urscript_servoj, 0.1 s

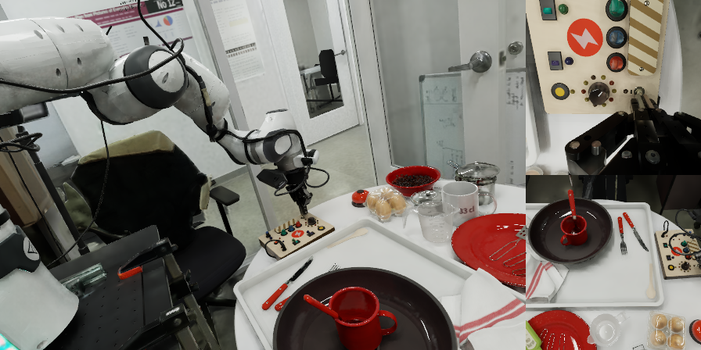R joints 33 88 -6 -53 9 141 23, 628 349 49, 0 0 -100, -4 100 0, 3. Camera 240 -475 551, 31 88 -35, 87 -41 -27
servoj([0.5730, 1.5273, -0.1110, -0.9285, 0.1550, 2.4536, 0.4035])
rq_move(246)

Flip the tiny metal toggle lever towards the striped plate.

servoj([0.5756, 1.4222, -0.1125, -1.0595, 0.1608, 2.4788, 0.3870])
rq_move(144)
